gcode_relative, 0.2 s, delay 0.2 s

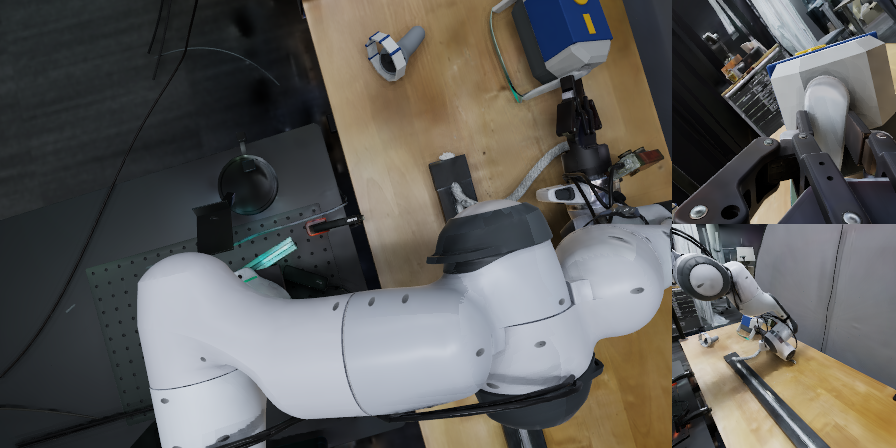R 636 271 86, 4 99 9, 76 3 -65, 30. Camera 181 98 900, -1 4 -100, 97 -24 -2

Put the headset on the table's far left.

G91 G1 X0.4 Y-0.1 Z0.6 A0.0 B0.0 C0.0 S0.5
